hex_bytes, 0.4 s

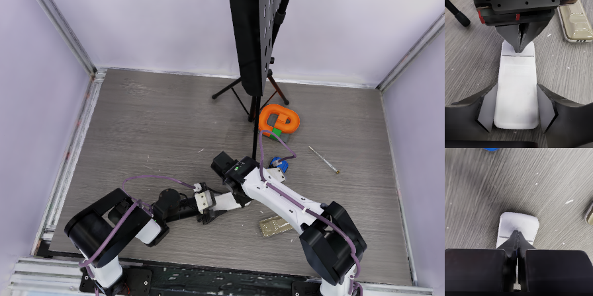R 72 860 205, 27 95 15, 44 2 -90, 0. L 2 867 185, 94 23 27, 28 0 -96, 54. Camera 892, 1 92 40, 100 -1 0

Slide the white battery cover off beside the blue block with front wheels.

7FC7FD7FD8058107FCFFF8018028038008107FED52
